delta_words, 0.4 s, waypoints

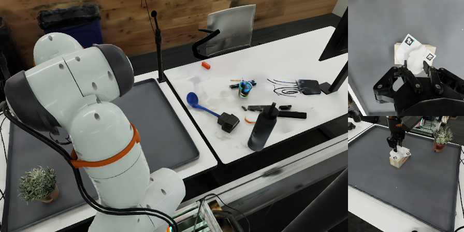R -390 784 657, -1 100 0, -30 0 95, 51. Camera 880, -1 74 67, 100 1 0

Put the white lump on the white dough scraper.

R left 4 down 14 cw 3 tipright 1 close 39
